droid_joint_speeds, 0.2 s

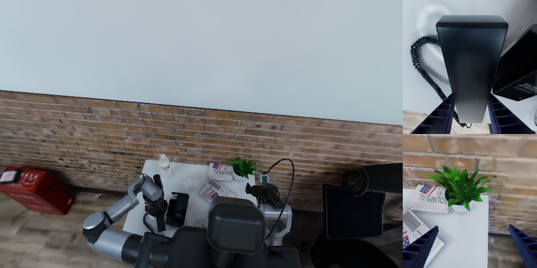R joints -11 -9 -7 -138 -13 86 -92, 445 -232 229, 82 9 -56, 12 -99 2, 103. L joints -20 71 -26 -113 74 86 33, 260 312 86, -8 -7 -99, 35 -94 4, 45. Camera -109 65 1265, 65 4 -76, 10 -100 3

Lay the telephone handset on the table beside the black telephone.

[0.00, 0.00, 0.00, 0.00, 0.00, 0.00, 0.00, 0.00, -0.19, -0.18, 0.07, 1.35, 0.48, 0.14, 0.27, 1.00]
